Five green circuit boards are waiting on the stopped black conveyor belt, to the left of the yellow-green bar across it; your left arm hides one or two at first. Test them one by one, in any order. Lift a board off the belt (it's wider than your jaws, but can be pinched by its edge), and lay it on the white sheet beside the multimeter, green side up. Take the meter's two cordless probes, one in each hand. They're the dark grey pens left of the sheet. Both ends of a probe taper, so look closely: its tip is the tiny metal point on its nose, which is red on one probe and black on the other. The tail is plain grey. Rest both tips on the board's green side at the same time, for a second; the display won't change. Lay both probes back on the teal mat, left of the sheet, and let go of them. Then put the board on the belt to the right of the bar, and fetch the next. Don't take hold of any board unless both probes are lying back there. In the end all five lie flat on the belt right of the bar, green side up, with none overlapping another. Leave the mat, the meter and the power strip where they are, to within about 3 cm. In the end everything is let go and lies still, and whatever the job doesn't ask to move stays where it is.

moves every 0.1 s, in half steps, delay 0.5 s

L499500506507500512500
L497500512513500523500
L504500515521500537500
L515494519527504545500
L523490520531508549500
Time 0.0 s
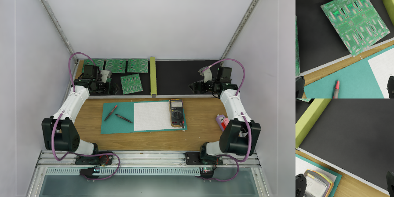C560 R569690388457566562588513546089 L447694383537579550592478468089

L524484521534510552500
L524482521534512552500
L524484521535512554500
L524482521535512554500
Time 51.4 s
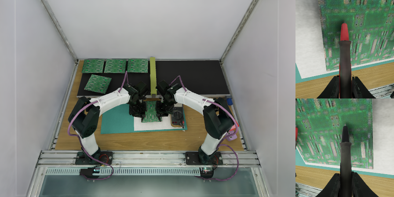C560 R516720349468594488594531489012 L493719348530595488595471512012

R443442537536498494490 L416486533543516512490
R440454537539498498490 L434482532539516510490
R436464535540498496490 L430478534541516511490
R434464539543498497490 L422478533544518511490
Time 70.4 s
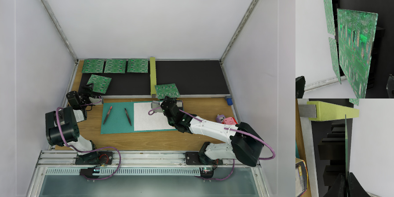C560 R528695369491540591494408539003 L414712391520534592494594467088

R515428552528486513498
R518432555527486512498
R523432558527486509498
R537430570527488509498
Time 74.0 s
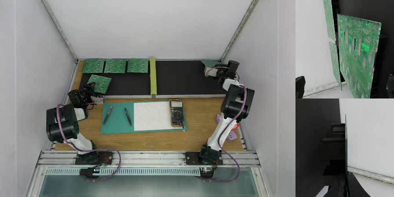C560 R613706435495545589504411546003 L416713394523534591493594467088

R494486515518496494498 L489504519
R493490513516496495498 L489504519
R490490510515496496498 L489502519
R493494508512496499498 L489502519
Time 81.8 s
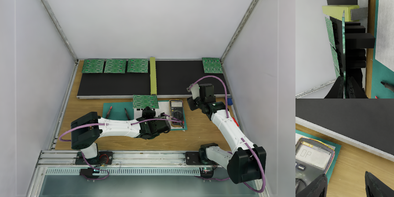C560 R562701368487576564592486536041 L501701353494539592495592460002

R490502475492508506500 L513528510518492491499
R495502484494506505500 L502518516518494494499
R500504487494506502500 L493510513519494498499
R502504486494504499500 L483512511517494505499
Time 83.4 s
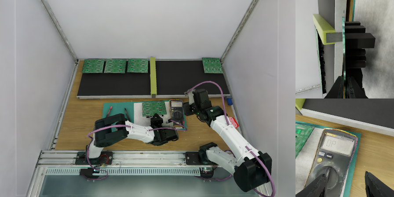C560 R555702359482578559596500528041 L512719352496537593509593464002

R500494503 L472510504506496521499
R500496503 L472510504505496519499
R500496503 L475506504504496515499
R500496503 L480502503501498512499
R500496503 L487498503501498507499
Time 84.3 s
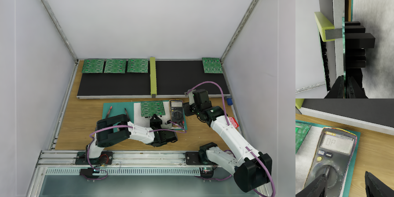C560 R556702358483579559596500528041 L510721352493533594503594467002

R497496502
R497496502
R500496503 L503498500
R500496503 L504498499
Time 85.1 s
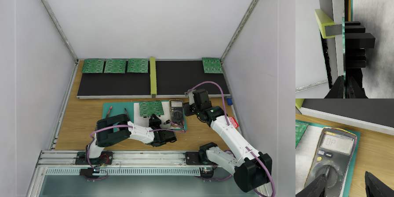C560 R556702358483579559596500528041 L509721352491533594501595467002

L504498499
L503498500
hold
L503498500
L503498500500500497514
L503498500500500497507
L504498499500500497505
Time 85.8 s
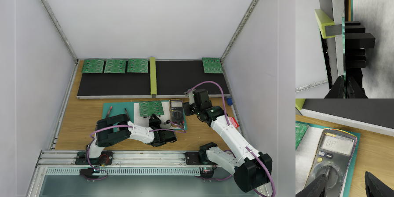C560 R555701359482578560596500528041 L509721352491532594501595467002

L509496498
L510496497501502494500
L509496498501502494500
L509496498
L509496498501502494540
L509496498501500494540
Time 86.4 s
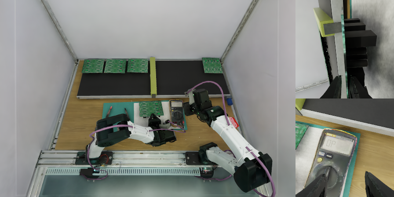C560 R555701359482578560596500528041 L507721352490533594499594467008

L507498499502500496540
L504498499500500497540
L504498499500500497536
L503498500500500497518
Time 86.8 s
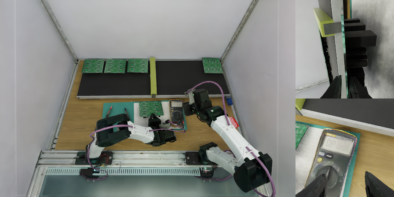C560 R555701359482578560596500528041 L508721352490533594499594467015

hold
hold
hold
hold
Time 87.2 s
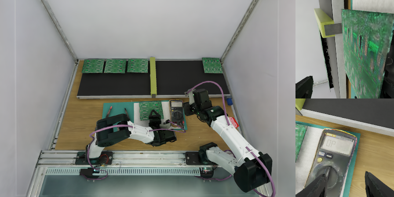C560 R555701359482578560596500528041 L508721352491533594500594467078

L492502486499500508500
L482506471501498517500
L476508450496498521500
L470512432493498523500
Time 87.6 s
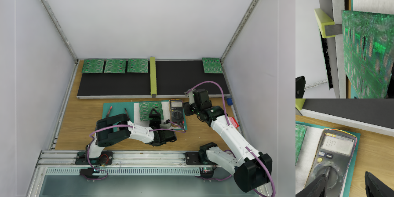C560 R555701359482578560596500528041 L508721352491533594501595467088

L468494436489492511500
L466476448486486501500
L471458472483478485495
L476448489482474474495
L467452493482476471493
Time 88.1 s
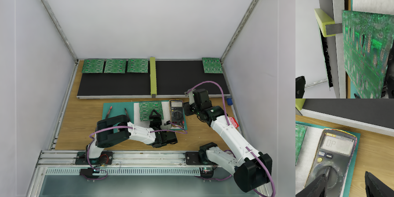C560 R555701359482578560596500528041 L509719349491534594501594466088

L461458495482476468500
L458472495483480465495
L462484500482480461500
R494500505502504499500 L448502502482482464494
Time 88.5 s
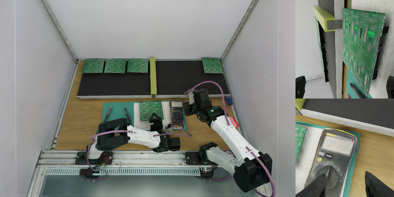C560 R555701359482578560596500528041 L510715342489539591509592462085

R489500509503508498500 L433518502481482466500
R466498509506510498500 L418532503478482469493
R449494507508514501500 L416534503477482467500
R433496502507514502500 L417534501478484469493
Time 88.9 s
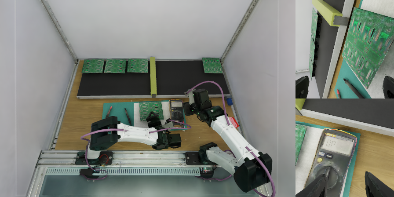C560 R555701359482578560596500528041 L508706341490547588531585458079

R429500500507516505500 L423532499478488472495
R433504499505516503500 L432534498479490476500
R433506496504514505500 L433536496478492479495
R432508495502514503500 L431538496478492482495
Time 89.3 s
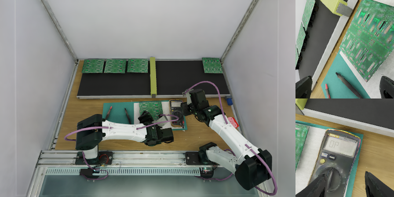C560 R551702359483578560596498529041 L499705342492555583550574456071

R428508493501512504500 L427540494478492482500
R455504497502512503500 L448536492481496489500
R455506495502512503500 L447536491480498488495
R451508493501512502500 L446540489477498487495
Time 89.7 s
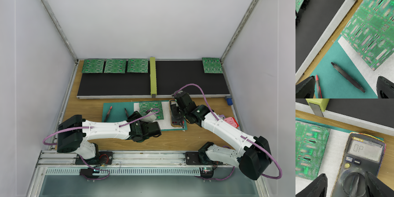C560 R538703357482578560595498531041 L487706343496563578565561454065

R433512489500508500500 L429544490475496484500
R424520481496506498500 L425542488472498481494
R430522482498506497500 L430544486473502478494
R438520483496508495500 L438546483471504479500
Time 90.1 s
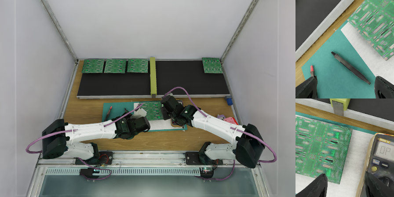C560 R526706355481579558594499533041 L478707344500568573575549455060

R438520483498508494500 L441548480471506479494
R438520483498508494500 L444546478470508478494
R442522482498508491500 L446550476470508478500
R444524480497506490500 L446546479473508478495
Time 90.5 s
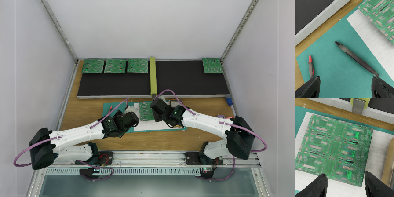C560 R513708352480580556594499535041 L466709344504573568583535457053

R446526479497506490500 L448546480473508478495
R451524480499506488500 L454544480474508480500
R458522482499506488500 L461540482478506485500
R468520485499506488500 L470538485480508488500
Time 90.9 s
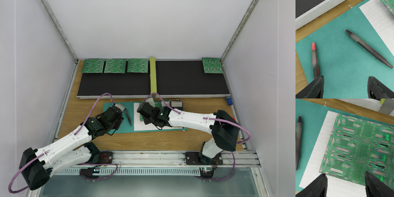C560 R499711349478581554593500537041 L454710345511577563590519461046

R477516490499506488500 L477538487480508490500
R491514492500508490500 L487536487483508491500
R498514494500508490500 L493534488485508494500
R502512493500506490500 L497528490489506496500
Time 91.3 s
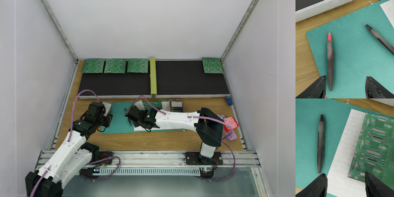C560 R484715345478582552592500539041 L441710347515578561595505470041

R502512493501506489500 L495524491490502497500
R505512493501506489500 L494524492490502497500
R507512492501506489500 L494524492492500499500
R509508498501506492500 L498524491490502497500
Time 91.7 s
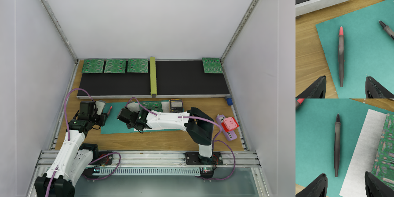C560 R477716344477583551592501540041 L435712347515580558596502473041

R508506504502506493500 L505524491490506497500
R511504507502506493500 L505524491490506497500
R514504504502506493500 L507524489490506497500
R517506505502506493500 L507524489490506497500
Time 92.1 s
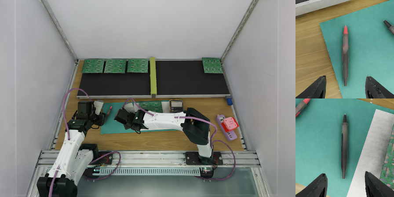C560 R474717344477583550592501540041 L433712348513580559597502475041

R520508502501506492500 L508524491490506497500
R520508502501506492500 L508522491492506496500
R520508502501506492500 L505518491493504498500
R520508502502506493500 L504512492
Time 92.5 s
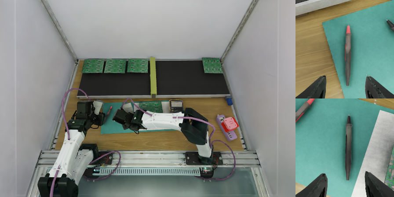C560 R472716344476583550592502540041 L432712348512580559597502476041

R518506504502506493500 L503506495
R517506502502506493500 L503504498
R514506502502504493500
R510504500
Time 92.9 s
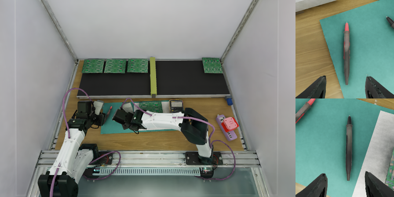C560 R472716344476583550592502540041 L432714347514582556597501474041

R504502499
hold
hold
hold
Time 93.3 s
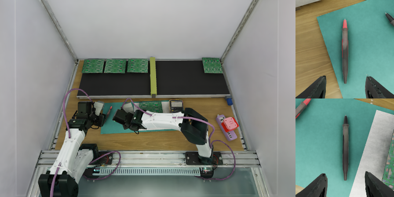C560 R473717344479583551592500538041 L433715347514582555596501474041

hold
hold
R485504510499498506500 L500500520507498499500
R473510521500498510500 L504500540516498500500
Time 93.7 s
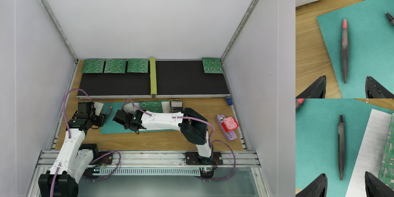C560 R474717344481583552593498537041 L433715347514582555597501474041

R462524535501498512500 L508508565523500500500
R450534547500496513500 L510512584528500501500
R450544560501496512500 L511528588524500501500
R455544566500496510500 L513532584521500501500
R464530554500496510500 L509518569520498500500
R470524539500496510500 L504512553516498500500
R474518528499496508500 L501506540514498502500
R477518526501496507500 L501514530508498501500
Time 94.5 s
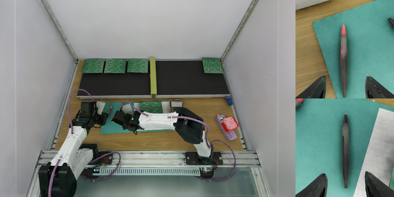C560 R471723347481583552593498537041 L434720352516581557596500472041

R482514522499496506500 L500514520
R488512517499496506500 L498512514504498502500
R490508513499496506500 L497504512504498502500
R490508510499496506500 L496506508
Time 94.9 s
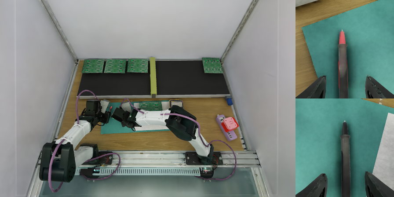C560 R469731353481583553593498536041 L436728358517581557596500471041

R495514507 L497510505501498502500
R498518507 L495508504
R501516504497498500500 L495506504501498502500
R505514503 L494506502500498503500
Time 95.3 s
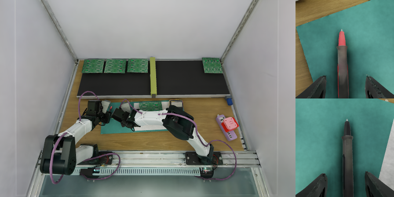C560 R468734354482583553593497537041 L437732359517581555596499471041

R507512502 L494502505
R505510503 L495500507
R505508503 L493498508
R505508503 L495496509
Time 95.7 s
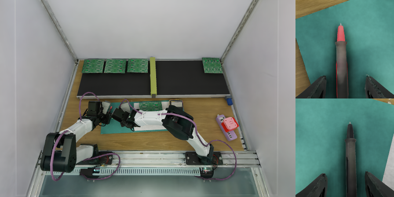C560 R467734354480582553593499537041 L437735357517583553596499471041

R505508503 L495496509
R504508502 L495496509
R504508502 L496496508
R504508502 L496496508
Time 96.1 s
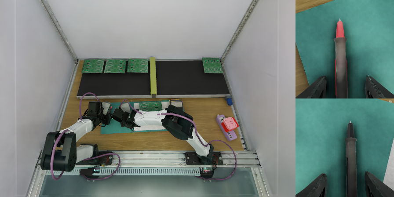C560 R467735354481582553593498537041 L436735357517583553596499471041

R504506502 L496496508
R503506500 L496496508
R502504499 L496496508
L496496508
L496496508
L496496508
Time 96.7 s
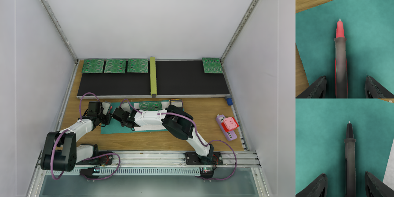C560 R467735355480583552593498537041 L436735357517583553596499471041

R500500500500500500460 L498496504503500500460
R500500500500500500460 L501498502500500500460
R512490496492502496478 L504496499500502497478
R524482491487504493489 L506498498500502497489
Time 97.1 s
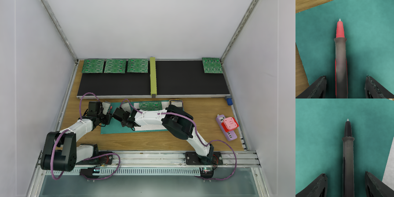C560 R468736355481583552593498538041 L436735357517583553596499471041

R536458484479506489489 L507496477488502497489
R550436476470508485489 L509496457475500497489
R551408475467510490490 L508482443465498497490
R544384475467514500490 L507470434459496497490
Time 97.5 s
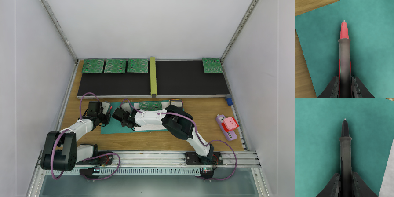C560 R467736355480583552593498538012 L436735358515583553596501472012

R530374479472514509490 L503464436462494497490
R531384481471516518490 L510444449463490496490
R541404481468518520490 L518428458463488496490
R548426480468518520490 L520422467466486496490
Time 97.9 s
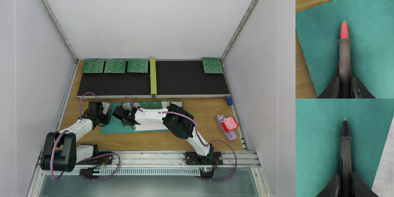C560 R471735353485588545593497537012 L436735356515585550596499473012

R555442480468520518490 L537432476469484493490
R561456475466518514490 L553452474468482492490
R563462471464516513490 L570460476467480490490
R546466474473512511490 L548468480475482491490
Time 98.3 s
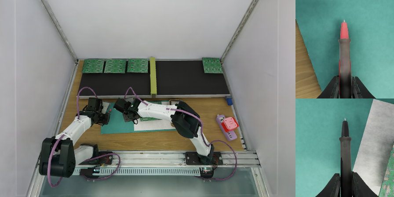C560 R475723352486593533595503532012 L437729351514591538597495476012

R549464474473512511490 L551470480474482490490
R551462470472512509490 L558478477473482488490
R564462468466512509490 L580476475468486485490
R556464474473512508490 L568478477473490485490
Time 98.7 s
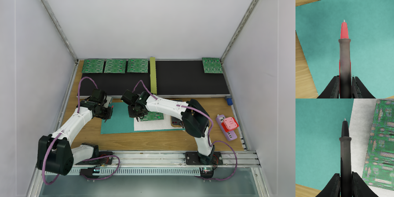C560 R483718352480596521596515523012 L444718352515594530598490481012

R559464471471512508490 L567476472469486486490
R562464466469512509490 L571476467463484486490
R568464464465512510490 L584474464460486485490
R573462473467514510490 L593472463459486484490
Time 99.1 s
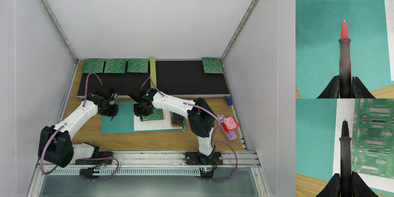C560 R490716350477597510597521515012 L453715352517596522598485488012

R569462481470514513490 L590472460458484485490
R560466483473510514490 L587470462458484485490
R549480487483506514490 L586472470464486483490
R534490491491502512490 L586474480469486483490
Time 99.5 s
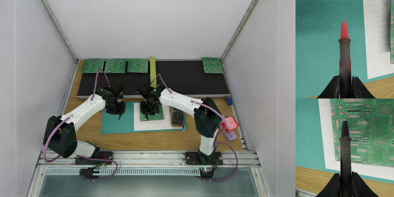C560 R498714350475597500597525506012 L464713352520597513598480495012

R523500494497500510490 L589474486474488483490
R510492500501498512490 L569476487479492486490
R507496505505500509490 L552498485483494488490
R505496503505500509490 L537514486488496491490
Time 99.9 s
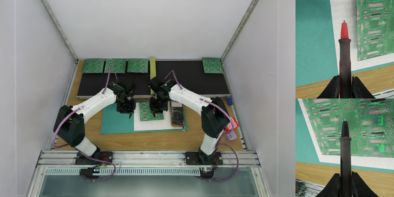C560 R509712351470595491595530492012 L479711351526597501597474503012

R506500501503500508490 L537524489492498493490
R504494499502500506490 L531522488492500493490
R502494499 L518524484492502496490
R502496496502498503490 L505524483492500499490
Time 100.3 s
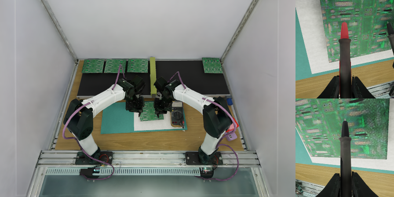C560 R514716351468594489595530490012 L490711352531595495595469510012

R502502493 L500524480491502502490
R502498493 L500518480491502502490
R501500492498500501490 L497518480491502502490
R503504490 L491516479491502502490
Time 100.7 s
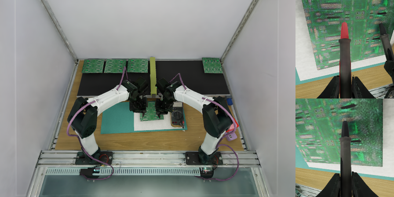C560 R515719352468594489594531489012 L495714353533594495594467511012

R503506488 L488518479491500502490
R504506486496500498490 L486514476490500503490
R506506482495500497490 L487510474490500503490
R506506482493500498490 L489506476490500503490
